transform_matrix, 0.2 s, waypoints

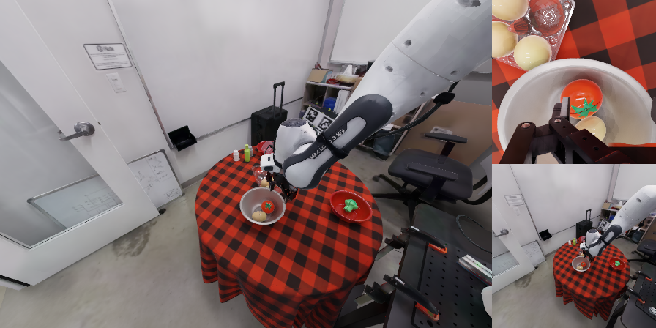R 605 57 109, 6 0 -100, -99 9 -6, 77. Camera 364 440 643, 59 -51 -63, -68 -73 -5
matrix: -0.091 -0.994 0.060 0.605 -0.996 0.092 0.005 0.057 -0.010 -0.059 -0.998 0.109; gripper: 0.077

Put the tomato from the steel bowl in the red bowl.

matrix: -0.092 -0.995 0.046 0.623 -0.996 0.092 0.007 0.072 -0.011 -0.045 -0.999 0.105
